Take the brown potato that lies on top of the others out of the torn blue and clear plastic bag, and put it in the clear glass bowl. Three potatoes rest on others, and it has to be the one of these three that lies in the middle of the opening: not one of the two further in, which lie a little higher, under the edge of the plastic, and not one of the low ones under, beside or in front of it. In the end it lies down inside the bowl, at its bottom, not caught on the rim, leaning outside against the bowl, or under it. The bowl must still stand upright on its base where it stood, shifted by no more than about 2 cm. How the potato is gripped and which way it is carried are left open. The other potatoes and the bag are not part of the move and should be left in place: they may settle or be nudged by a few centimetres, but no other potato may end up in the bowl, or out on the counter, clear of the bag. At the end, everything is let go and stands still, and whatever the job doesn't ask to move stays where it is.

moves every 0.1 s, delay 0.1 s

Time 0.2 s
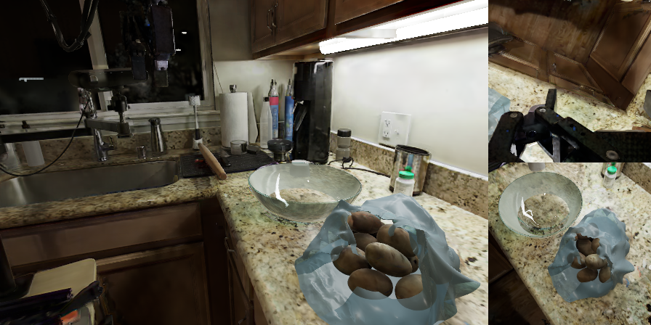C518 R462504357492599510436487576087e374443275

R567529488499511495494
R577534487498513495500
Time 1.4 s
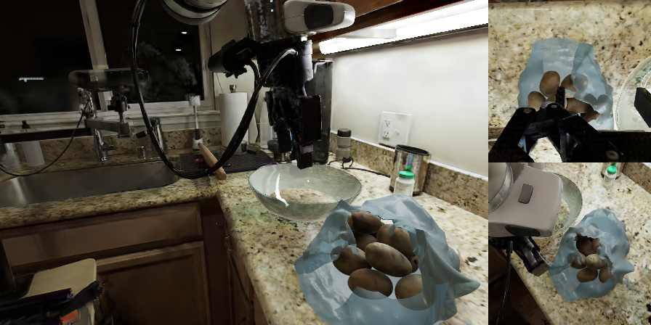C518 R523535345514599505478498598073e408431300

R579544491498515495500
R574545492498512496500
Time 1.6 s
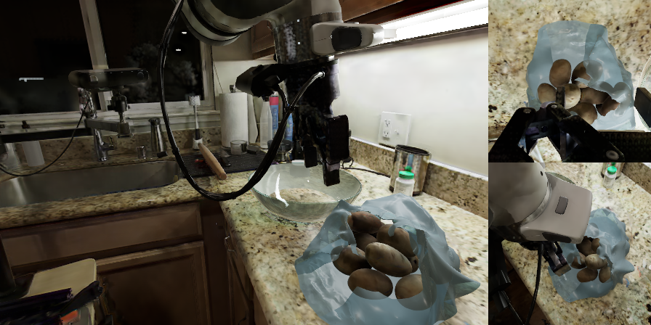C518 R533541343517598503486499599073e418432304

R562541494499508497500
R553538496499505497500
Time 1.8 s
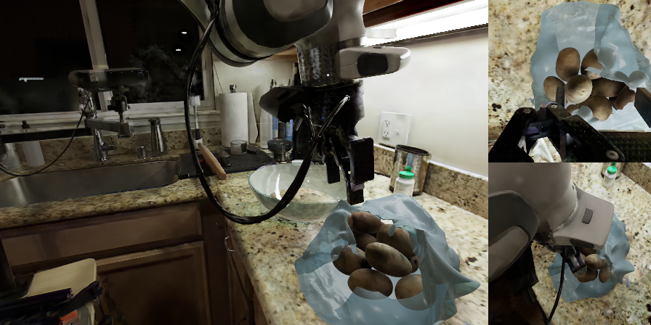C518 R542548342518598502492500600073e428434307

R540530498499503498500
R530523500
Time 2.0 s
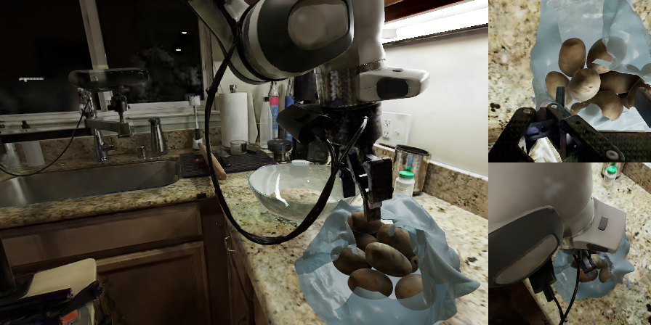C518 R548555341519598501494500600073e435436310

R521512501
R516503501
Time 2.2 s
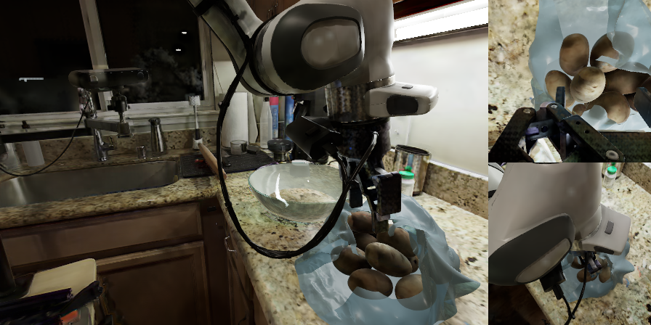C518 R551559341518598501494500600073e440438311

R512498500
R510495499
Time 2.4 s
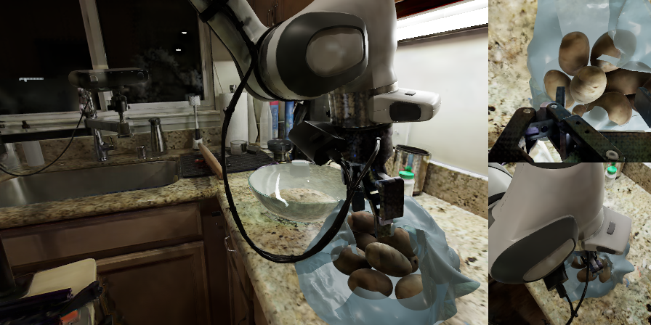C518 R552560341518598501494500600073e441439312

R509495499
R508496499
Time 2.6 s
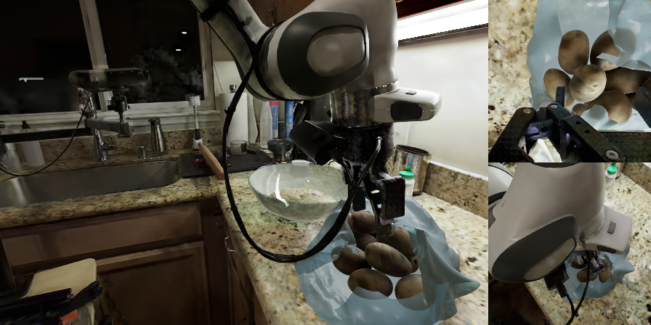C518 R552560341518598501494500600073e441439312

R507497499
R505499499
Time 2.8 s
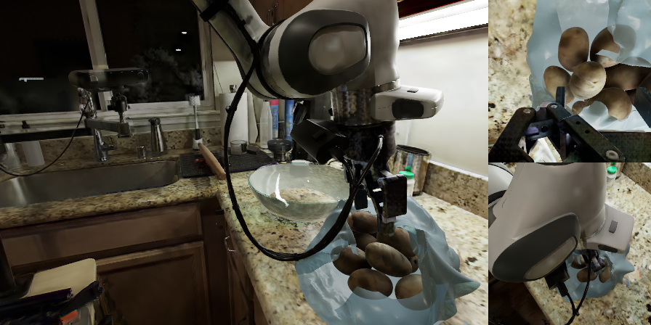C518 R553559341519598501495500600073e441439312

R503500499
R502501499
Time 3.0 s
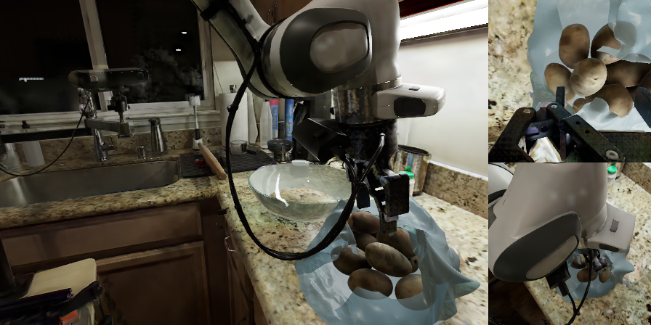C518 R554559341520598501495500600073e441439311

hold
hold
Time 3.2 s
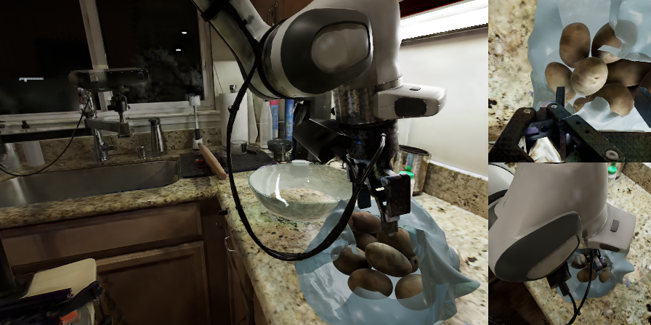C518 R554559341520598500495501600073e442439312

hold
hold
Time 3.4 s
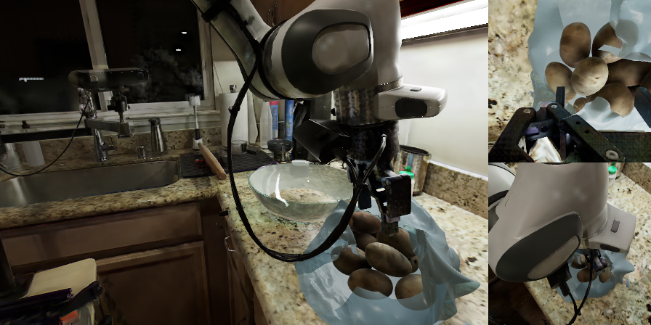C518 R555559341520598500495501600073e442439312

hold
R503508500
R506516501
R510527501
R514535501500499500500
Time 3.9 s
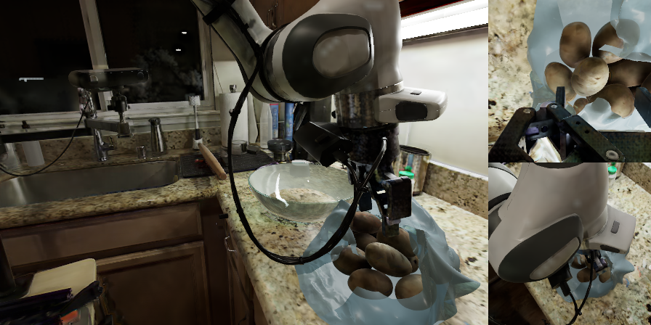C518 R555561341520598500495501600073e443440312

R515539501
R514539501
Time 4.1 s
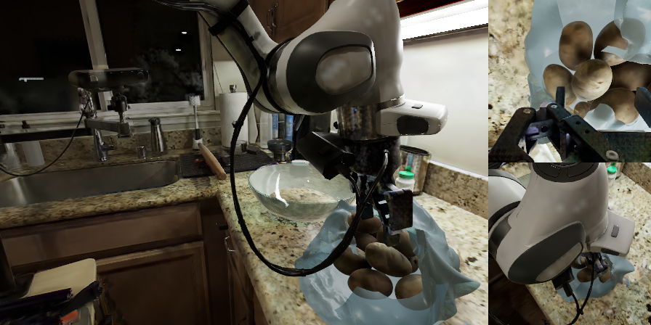C518 R557566341520598500495501600073e447442313

R512534501
R510528501
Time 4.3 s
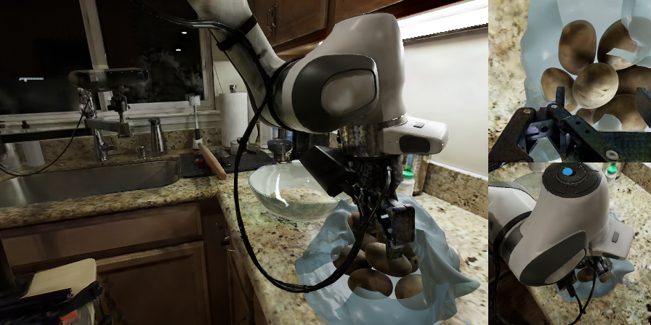C518 R558572341520598500495501600073e451444314

R508520501
R506514501
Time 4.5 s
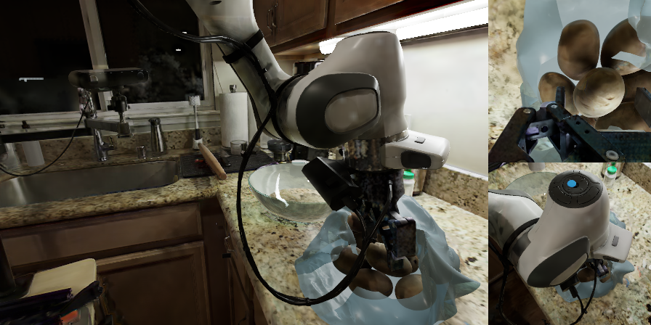C518 R559576341520598500495501600073e454446315

R504507501
R502502501
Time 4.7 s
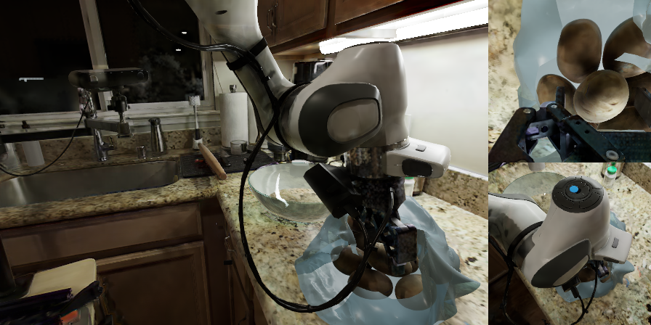C518 R560579341520598500495501600073e455448316

hold
hold
